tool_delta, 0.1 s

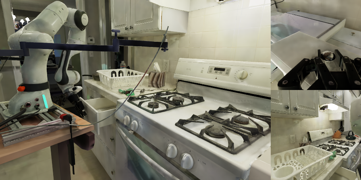R -363 459 1069, 57 75 -34, -44 62 65, 32. Camera 323, 0 25 97, 100 -1 0

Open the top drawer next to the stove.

R521500493498505500468
